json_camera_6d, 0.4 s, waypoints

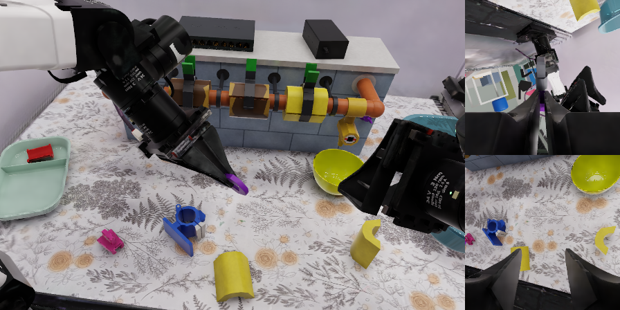R 170 42 398, -24 -24 94, 92 27 30, 54. L -11 29 418, 61 70 38, 62 -72 31, 7. Camera 519, 4 -72 -69
{"right": {"position": [0.170, 0.042, 0.398], "rotation": [0.323, -0.933, -0.160, 0.916, 0.266, 0.301], "gripper": 0.054}, "left": {"position": [-0.011, 0.029, 0.418], "rotation": [-0.488, -0.044, 0.872, 0.623, -0.717, 0.312], "gripper": 0.007}}

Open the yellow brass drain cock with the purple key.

{"right": {"position": [0.062, 0.039, 0.376], "rotation": [0.687, -0.690, -0.228, 0.667, 0.474, 0.575], "gripper": 0.060}, "left": {"position": [-0.077, -0.007, 0.404], "rotation": [-0.372, 0.328, 0.869, 0.256, -0.863, 0.435], "gripper": 0.000}}
